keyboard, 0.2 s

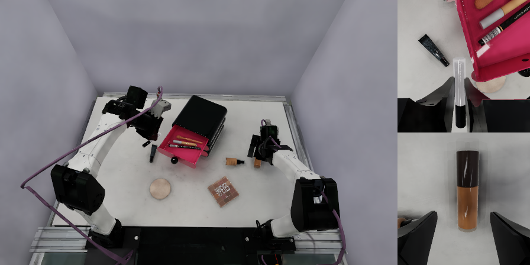R 309 869 449, 15 82 55, 96 0 -27, 65. L -160 728 457, 41 86 30, 74 -12 -66, 14. Camera 938, 2 84 55, 100 -3 0

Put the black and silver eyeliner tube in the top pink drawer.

L> d26 f3 w5 k1 e6 l1 x14
